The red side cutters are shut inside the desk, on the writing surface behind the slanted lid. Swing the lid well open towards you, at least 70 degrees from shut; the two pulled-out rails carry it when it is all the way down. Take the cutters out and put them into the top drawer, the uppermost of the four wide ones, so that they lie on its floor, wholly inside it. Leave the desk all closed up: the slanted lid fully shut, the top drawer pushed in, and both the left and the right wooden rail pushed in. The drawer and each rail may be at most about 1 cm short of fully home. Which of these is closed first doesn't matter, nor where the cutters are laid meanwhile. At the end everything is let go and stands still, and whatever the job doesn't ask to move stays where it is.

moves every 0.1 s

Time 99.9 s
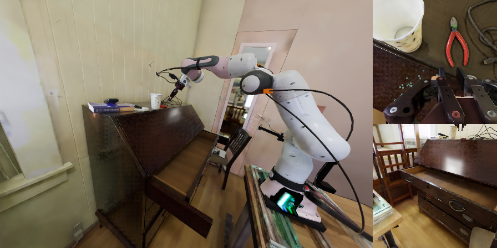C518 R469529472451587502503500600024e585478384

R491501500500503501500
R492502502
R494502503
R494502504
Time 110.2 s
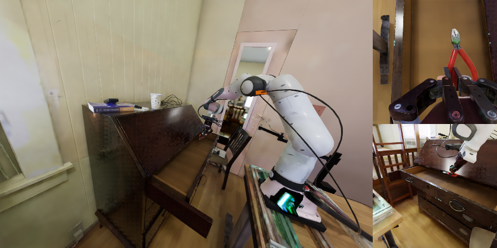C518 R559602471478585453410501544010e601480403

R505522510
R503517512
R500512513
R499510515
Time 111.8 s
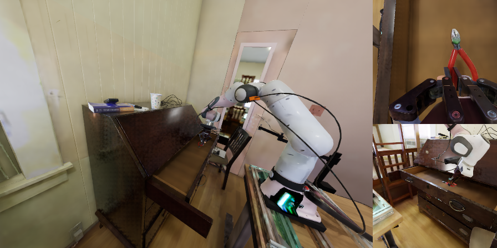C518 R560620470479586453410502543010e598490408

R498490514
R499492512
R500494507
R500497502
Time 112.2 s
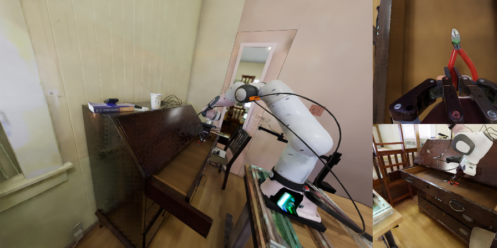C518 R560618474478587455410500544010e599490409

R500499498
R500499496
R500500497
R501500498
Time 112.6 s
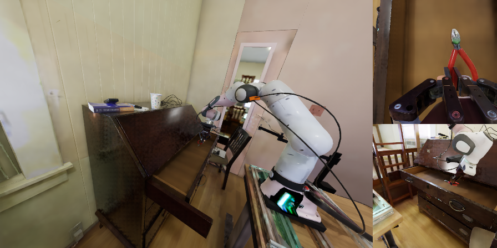C518 R559618473478586454410500543010e599490409

hold
hold
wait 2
R501514500
R501526500
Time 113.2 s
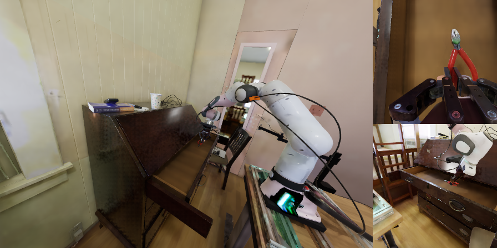C518 R560619473478586454410500543010e599491409

R501529501
R499531503
R497529505
R496525506
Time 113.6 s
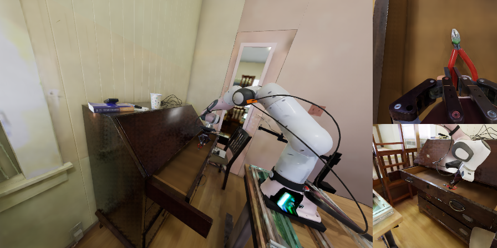C518 R561627472480586452409502542010e597495411

R496520506503502501490
R496517507503502501490
R496514506502501501490
R496512506
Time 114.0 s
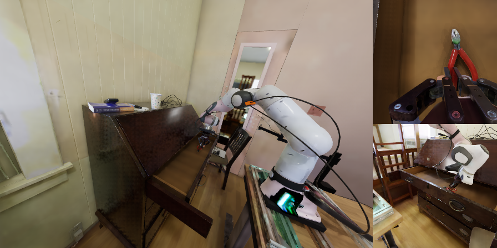C518 R561632472480586453409503542010e597498412

R496511506502501502490
R496511506502501502490
R496511505502502502490
R496509505502502502490
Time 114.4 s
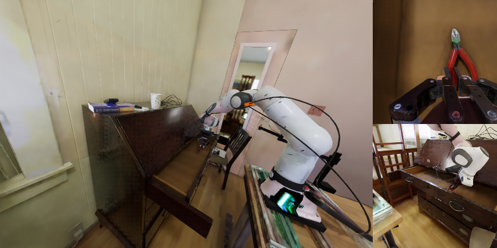C518 R561634472480586452409502542010e596500413

R496507505502502501490
R496504505502501501490
R496503505503501501490
R496502505503501501490
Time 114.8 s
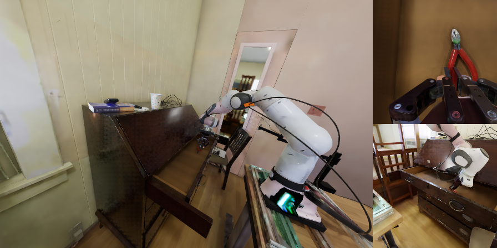C518 R560635472480586453409502542010e596501413

R497502505502501501490
R498502503
R499501502
hold
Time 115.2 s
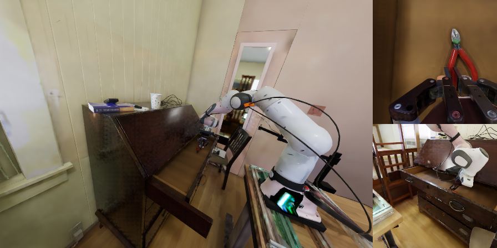C518 R560636473479586454410501543010e596501413

hold
hold
hold
R500500499500500500514
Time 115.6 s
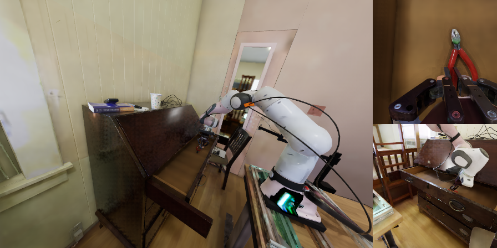C518 R560636473479586454410501543010e597501414

R500500499500500500514
R500500499500500500514
R500500500500500500505
hold
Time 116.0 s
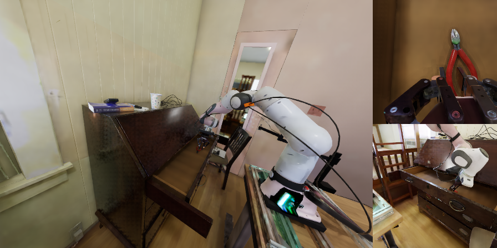C518 R560636473479586454410500543024e597501413

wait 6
R502487503
R504474507501500500500
R510458515505500500493
R516444520508500500493
R524435524512500499484
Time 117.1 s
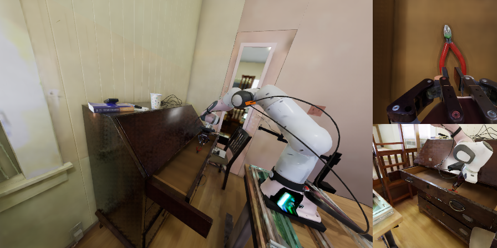C518 R560627480476588460410496544016e598496412

R531431523515500499490
R541438520516500498486
R547447515517500498494
R552463508515501498494
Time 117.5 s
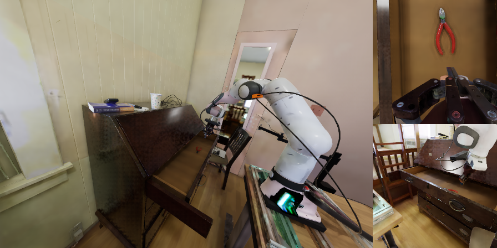C518 R570610492474594476412487545001e603484407

R553476502513501498500
R552484499512500499500
R550490498511500500500
R549491499510501502500
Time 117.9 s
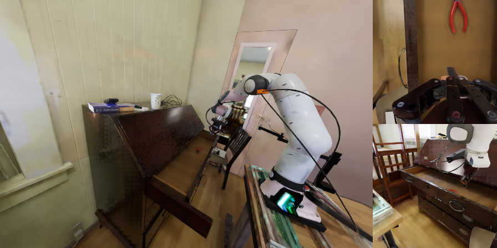C518 R584606496475596488412483544000e607477404

R548492500510502503500
R536491498508501502500
R536491499508501502500
R536491500509501503500
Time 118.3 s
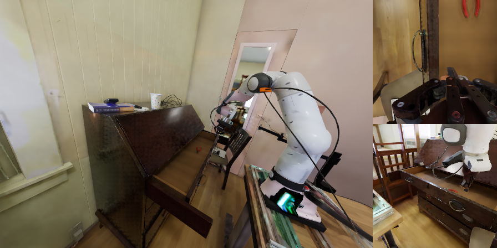C518 R597606499473596498413477544000e612474403

R541491502510501503500
R533492499507501503500
R533496501507501503500
R532501505508501503500
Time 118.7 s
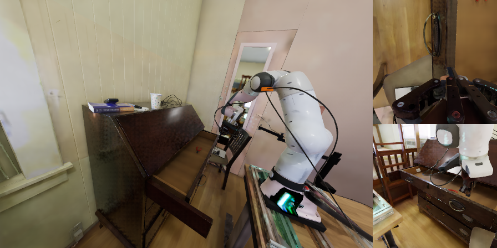C518 R610606502471595507415471543000e616472404

R527503505508500503500
R522514508507500503500
R518525511505500502500
R512526510504500501500
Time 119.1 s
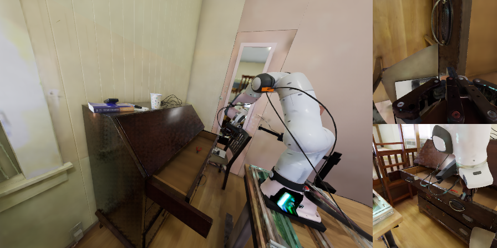C518 R617609504468594514416465542000e620474407

R506531513
R501530515502499501500
R499528517
R500525516
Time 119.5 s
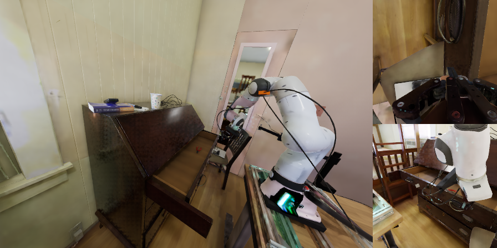C518 R618618507467593515416464541000e620479412

R501518514
R498514513
R495510512
R492508511
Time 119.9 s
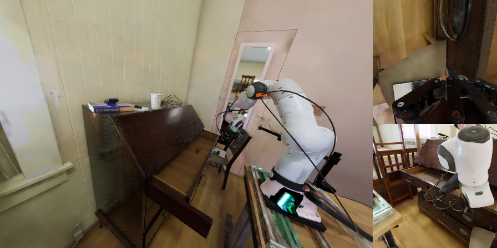C518 R618622509467593514416464541000e620483414

R492507510
R493507509
R493507509
R495506508
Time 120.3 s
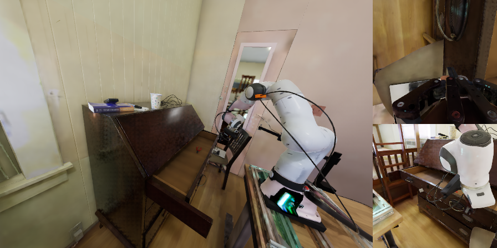C518 R616624510466593515416463540000e620485416

R497505507
R498503506
R499502505
R499501504
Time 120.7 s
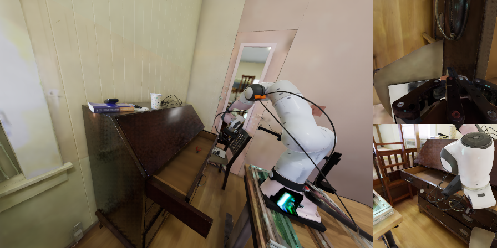C518 R616625511466593515416463540000e619486416

R499501504
R499501503
R499501502
hold
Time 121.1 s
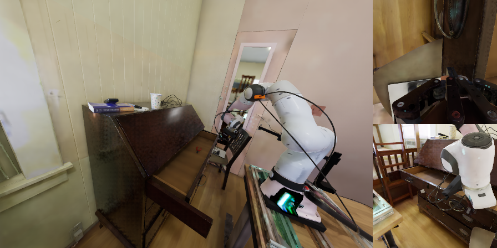C518 R615625512467593515416463540000e619486416

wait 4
R496500501
R493500503
R490500504
R488500505
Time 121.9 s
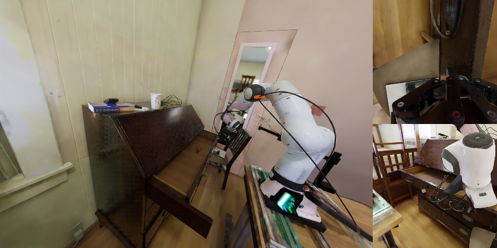C518 R614625513466593516416463540000e619487416

R488501505
R488501505
R480501509501500502500
R473501513501500503500
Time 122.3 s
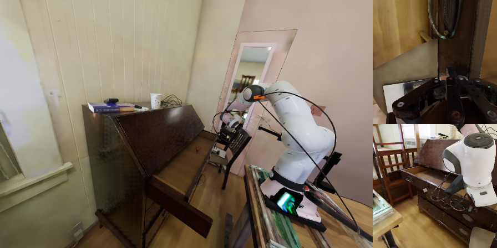C518 R611625514466593516417462541000e618488417

R462501518503500506500
R453501522504500508500
R455501521504499508500
R453501522504499509500
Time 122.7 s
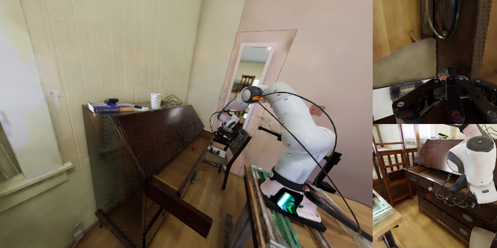C518 R601625519461590519420457540000e617491418

R452501523505498510500
R456501522505498510500
R455501522505498511500
R453501523506497511500
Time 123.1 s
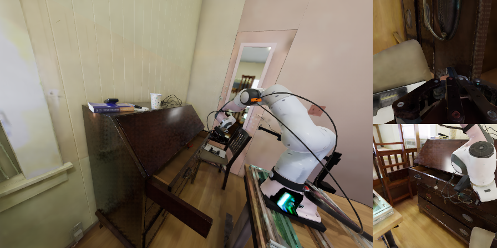C518 R589625524454585523424448539000e616495420

R457501522505497510500
R454501523506497510500
R455501523506497510500
R457501522506497510500
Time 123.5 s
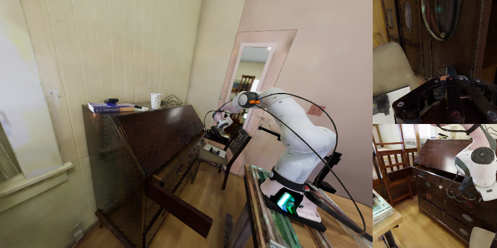C518 R578625529446580526429440537000e615500422

R467501517505497507500
R471500515504497506500
R475500514503498505500
R477499513503498504500
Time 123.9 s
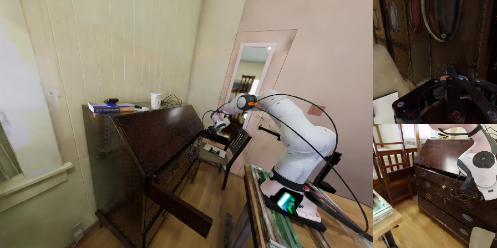C518 R571626533442577528432436535000e615505423

R479498512503498503500
R481498511502498503500
R483498510502498502500
R484498509
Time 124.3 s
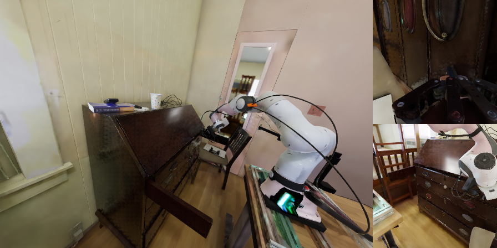C518 R567626535441575529433434534000e614507424

R484498509
R483498508
R484498507
R487498505
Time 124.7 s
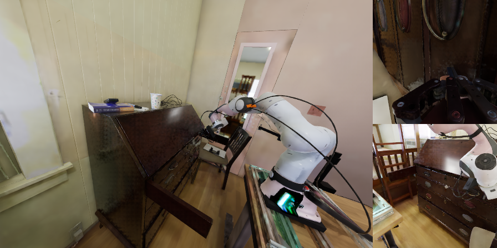C518 R565626536440574529433433533000e614509424

R490498504
R492498503
R492498502
R492498502
R492498502
R492498502
R492498502
R492498502
R492498502
R492497502
R492497502
R492498502
R506497496499499498500
R520496489498499496500
R524496487498499495500
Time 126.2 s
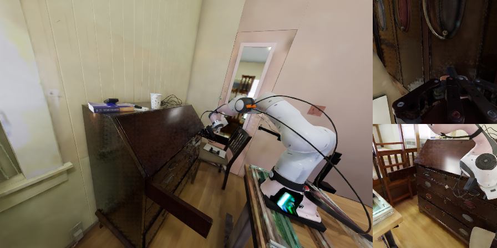C518 R565626537440574529433433533000e613510424

R536496480497499494500
R544495473496498493500
R546493470496498493500
R550492468495497492500
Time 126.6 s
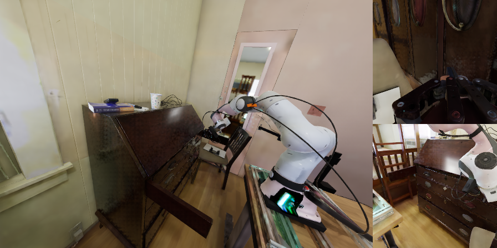C518 R575627535445578529430438536000e615506424

R552491466495497493500
R553491465495497493500
R554491464494497493500
R554491463494496494500
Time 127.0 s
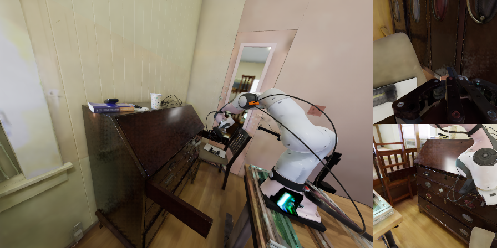C518 R589627531451583527426444538000e617500423

R554490463494496494500
R541491467495496496500
R541491467495496496500
R542491466495496495500
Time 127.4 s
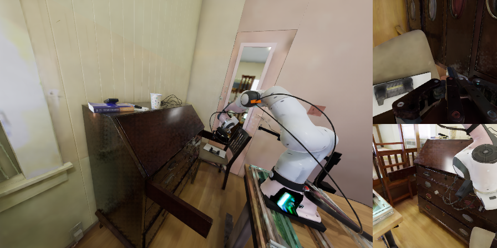C518 R601626527456586524423450539000e619496422

R548491465495496494500
R538491468496496496500
R539491468495497497500
R542491466495496496500
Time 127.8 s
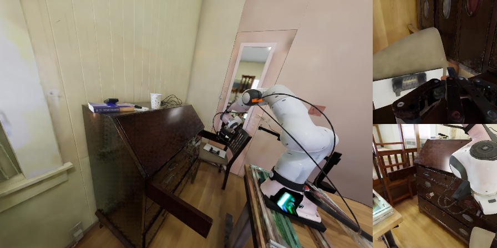C518 R612626523461589522420455540000e621493421

R548491465495496495500
R538491468496497497500
R539490468495497497500
R541490466495496497500
